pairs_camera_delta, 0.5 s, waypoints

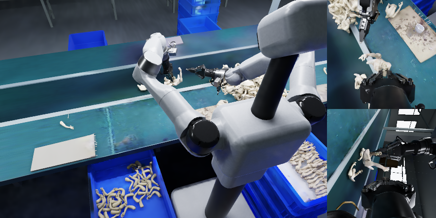R 154 -254 1331, -86 -24 46, -19 -67 -72, 0. L 58 -186 1350, 31 60 74, -22 80 -55, 12. Camera 981, 0 -71 -71

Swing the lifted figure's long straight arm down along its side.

R: position x=+0 y=+0 z=+0 rotation rx=+0.0 ry=+0.0 rz=+0.1 | L: position x=-10 y=-24 z=-12 rotation rx=+0.1 ry=-2.5 rz=-9.1 grip=-12
